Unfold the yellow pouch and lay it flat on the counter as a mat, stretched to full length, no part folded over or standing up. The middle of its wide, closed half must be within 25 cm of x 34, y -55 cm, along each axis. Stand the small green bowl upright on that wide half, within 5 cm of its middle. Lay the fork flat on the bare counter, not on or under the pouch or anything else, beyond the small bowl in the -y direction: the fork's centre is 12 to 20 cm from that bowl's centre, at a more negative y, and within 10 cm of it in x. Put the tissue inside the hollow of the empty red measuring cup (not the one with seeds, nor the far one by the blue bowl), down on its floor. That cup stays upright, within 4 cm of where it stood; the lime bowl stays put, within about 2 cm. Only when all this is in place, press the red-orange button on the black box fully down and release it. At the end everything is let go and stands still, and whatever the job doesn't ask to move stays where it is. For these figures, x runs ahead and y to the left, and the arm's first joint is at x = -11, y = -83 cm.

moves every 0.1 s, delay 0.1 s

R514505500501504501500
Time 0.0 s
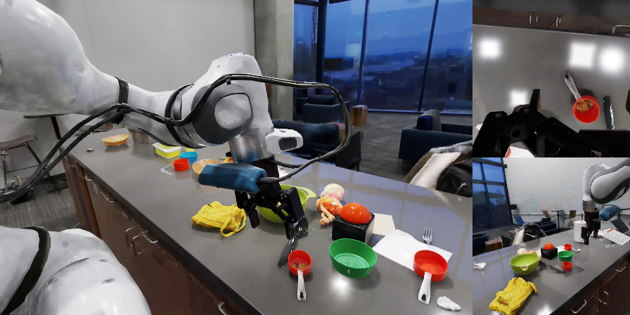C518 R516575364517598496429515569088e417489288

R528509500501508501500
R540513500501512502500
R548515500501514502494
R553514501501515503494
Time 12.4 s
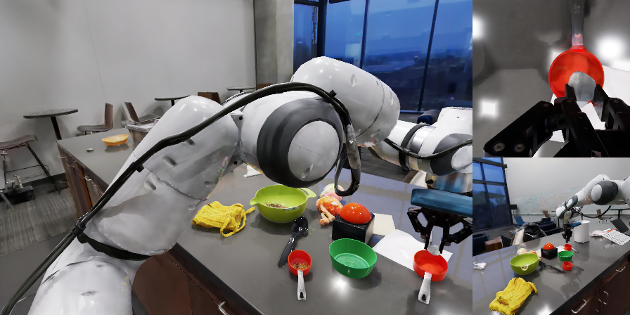C518 R619608387498600500422499563025e512515340

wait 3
R500509499
R500517498
R501522498
R504523499
R506522500
R507519501
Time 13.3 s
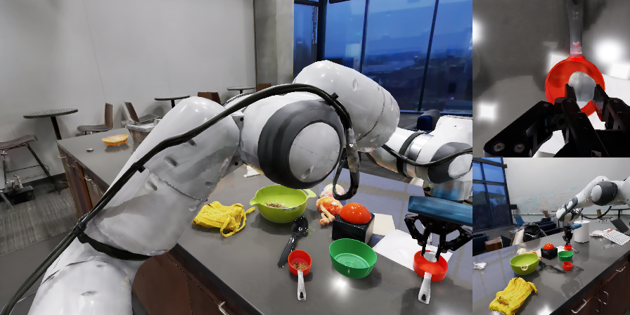C518 R617613386497600499422498563025e512515341

R507516501
R507510501
R507509501
R507510501
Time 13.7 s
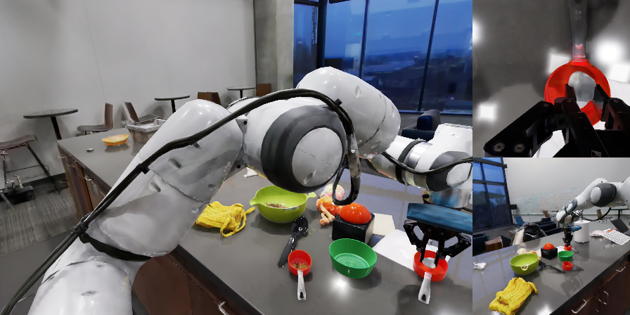C518 R617617386497600499422498563025e513517341

R507512501
R507512501
R507510501
R507507501
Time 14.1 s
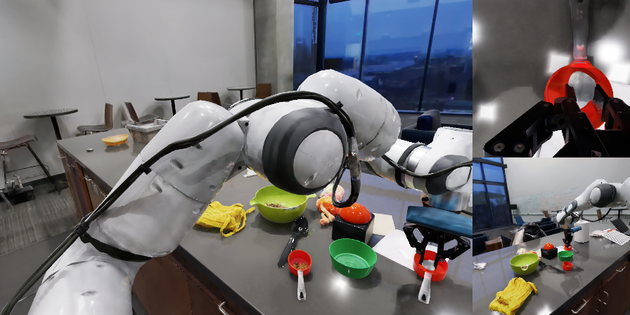C518 R617619386497600499422498563025e513517341

R507504501
R507503501
R505503501
R504502501
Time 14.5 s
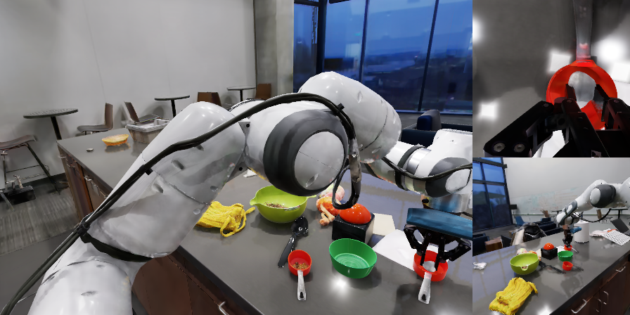C518 R618620386499600500422499563025e514518341

R502502501500500500514
R501500501500500500508
R501499501500500500508
hold
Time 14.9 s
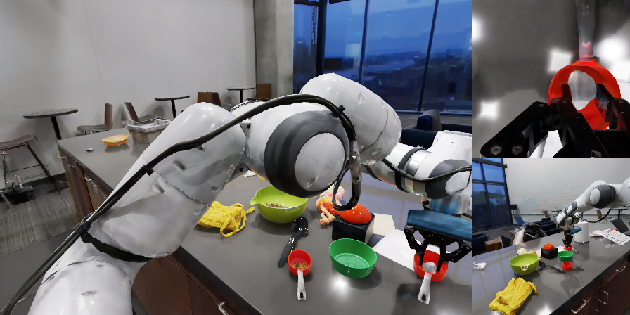C518 R619621386499600500422499563032e514518341

hold
hold
hold
hold
hold
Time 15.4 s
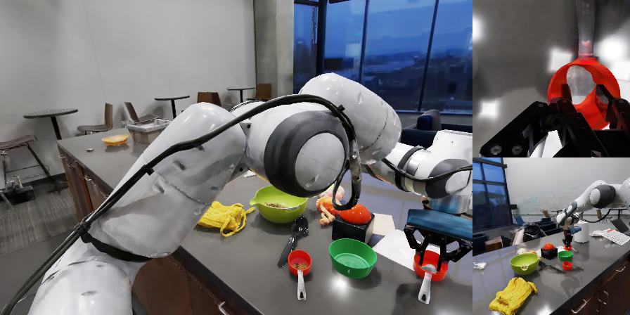C518 R619620386499600500422499563033e514518341

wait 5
R499479500
R499458500
R487444504499500499500
R472437508498499498500
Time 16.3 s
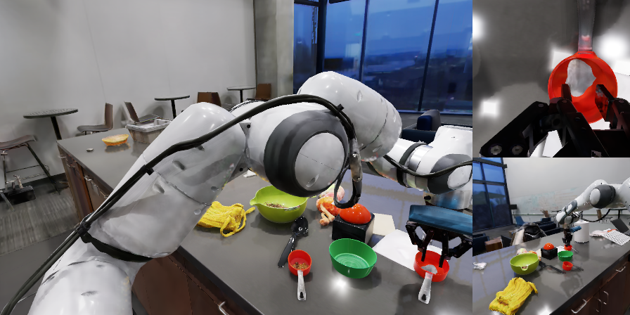C518 R620616387500600500422500563033e513517341

R457450511497498496500
R445468512496498496500
R438483509495498495500
R438492508495498494500
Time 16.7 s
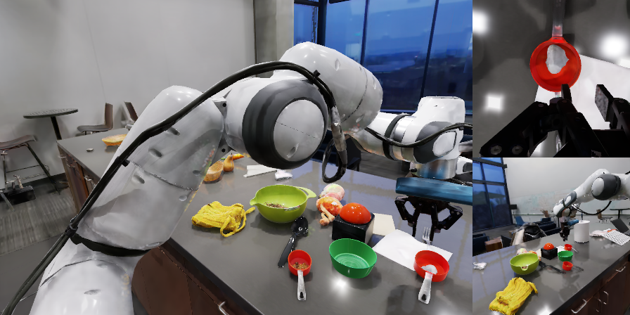C518 R613602393504600498421504561033e506508342

R439495506496497493500
R439494505496497493500
R439492505497497493500
R439491505497497493500
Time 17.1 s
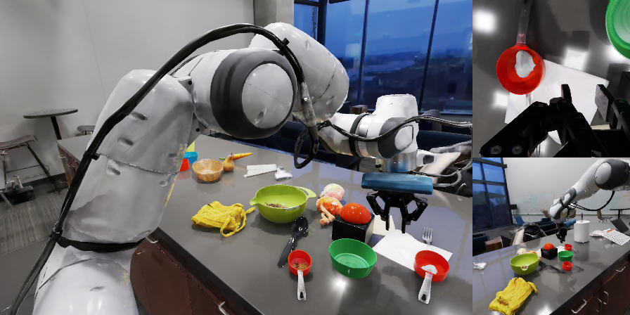C518 R598600400511599493420513559033e494498343

R440491505497497493500
R440491505497497492500
R441492506497497492500
R441492506497497492500
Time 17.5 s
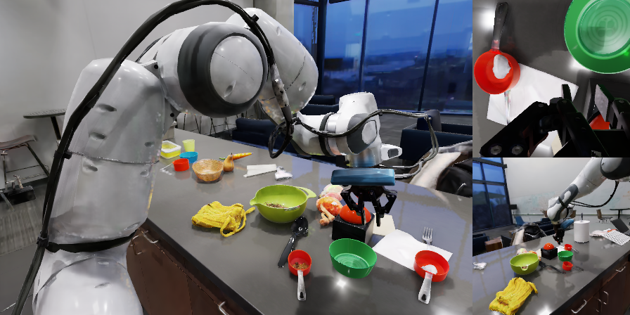C518 R586598404517598490420519556033e486492342

R441493507498497493500
R441493508498497493500
R442493508498497493500
R442494510498496493500
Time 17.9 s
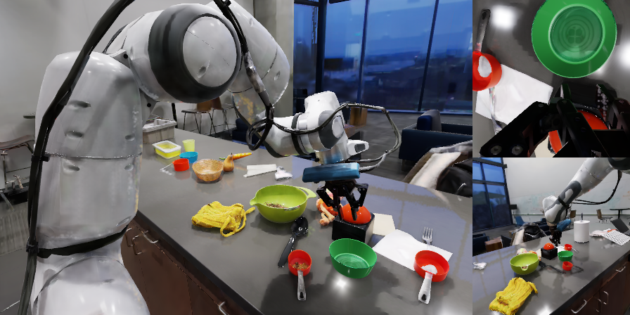C518 R570596410525596486420528553033e477487341

R442495511498496493500
R443496510498496494500
R443497510498496494500
R444497509498497494500
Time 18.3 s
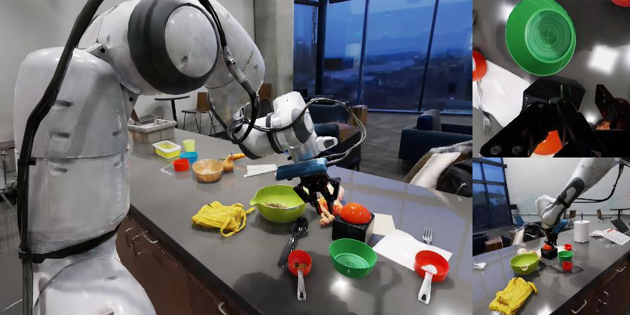C518 R557595417531594485421534550033e471485340

R445497508497497494500
R445497508496497494500
R445497507496497494500
R446497507496497494500
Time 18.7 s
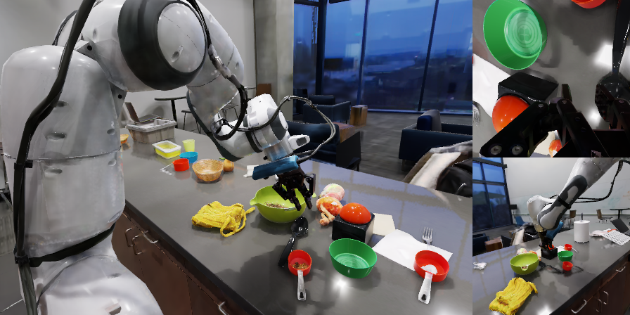C518 R543595424537592484421540547033e466484340

R446498507495497494500
R447498507495497494500
R448498507495497493500
R450499508495497493500
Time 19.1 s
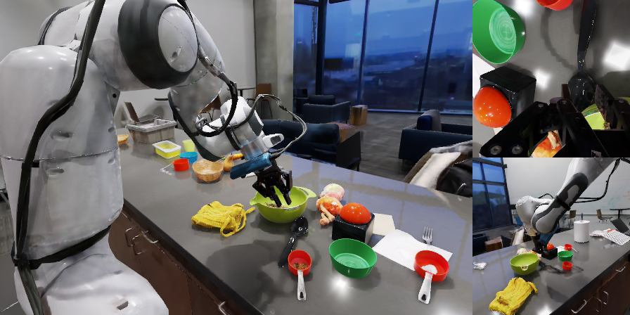C518 R531595430542589483423545545033e463483341

R451500509494497492500
R452501510494497492500
R453502513494496491500
R454503516494496491500
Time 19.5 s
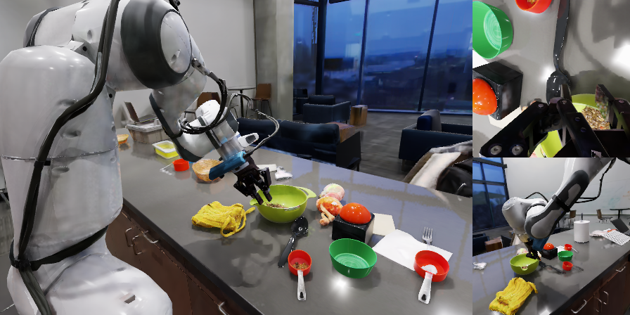C518 R515594435550584481425553540033e460484344

R456503518493496492500
R456504519493497492500
R457505521494497492500
R457505521494497492500
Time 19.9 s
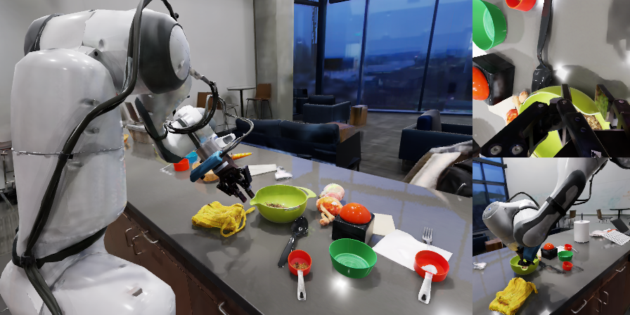C518 R502594442557579479429561535033e458486350

R457506522494497492500
R456505522494497492500
R456505523494497492500
R456506523494497493505
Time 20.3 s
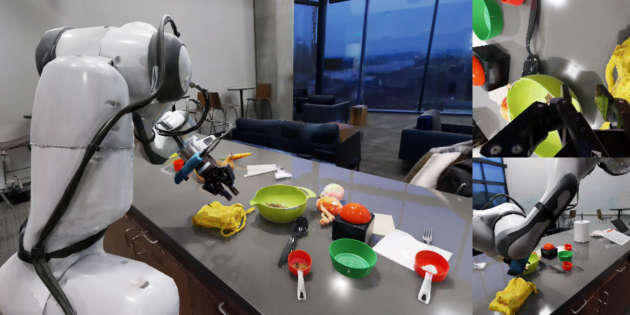C518 R490595449564573478433568531033e456491358

R456506524494497493505
R457506524494497493500
R456506524494497493500
R456506525494497493500
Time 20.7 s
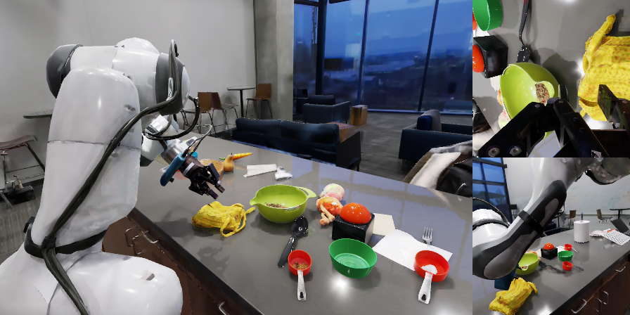C518 R479596455569568477437573527038e453496366

R456506525494497493500
R457506524494497494500
R461506522494498494500
R466505519495498495500
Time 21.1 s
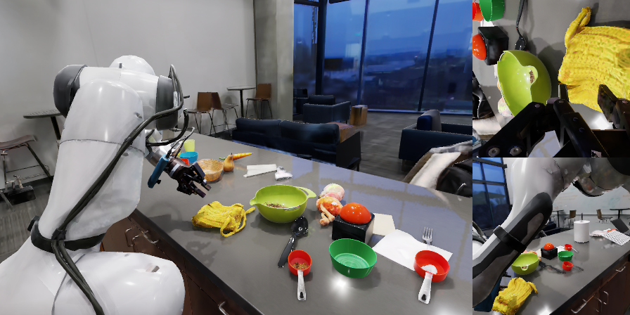C518 R466598463576561477442579521038e447505375

R472505516495499496500
R478504513496499497500
R484502509496499498500
R487501507496499499500
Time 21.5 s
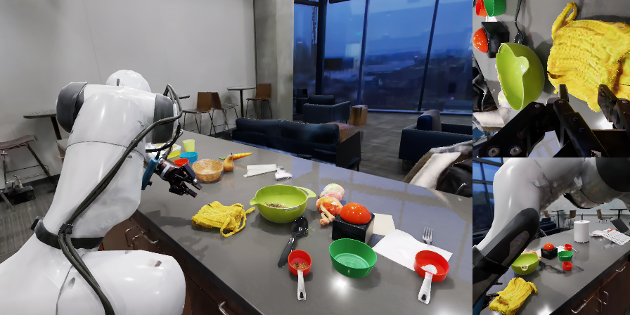C518 R458599468578558477445582519038e442512381

R489499506496499499500
R489499505496498499500
R489499505496498499500
R489499504496498499500
